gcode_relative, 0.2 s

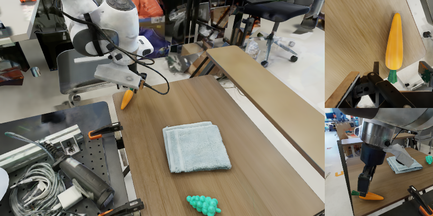R 409 311 39, -2 27 -96, -87 47 15, 63. Camera 364 -329 531, 20 70 -69, 96 -27 0

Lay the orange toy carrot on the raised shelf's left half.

G91 G1 X-1.4 Y-0.1 Z-9.2 A0.1 B-0.2 C0.1 S62.3
